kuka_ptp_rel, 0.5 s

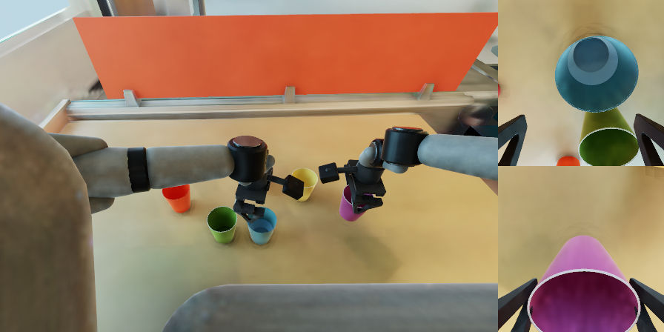R joints -48 58 -66 -112 -8 48 -59, 450 -219 115, 1 -1 -100, 100 -9 1, 76. L joints -49 36 -74 -116 -26 57 -71, 425 45 127, 1 -1 -100, -97 23 -1, 90. Torso joints 640. Base. Camera 62 60 634, 70 -1 -72, -1 -100 0

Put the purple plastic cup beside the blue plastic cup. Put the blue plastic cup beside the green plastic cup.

R: PTP_REL {A1 -0.96, A2 -4.02, A3 -3.65, A4 -3.71, A5 -1.16, A6 5.26, A7 0.00}
R: GRIP(70.2)
L: PTP_REL {A1 2.17, A2 6.75, A3 6.51, A4 1.18, A5 3.49, A6 -1.75, A7 1.07}
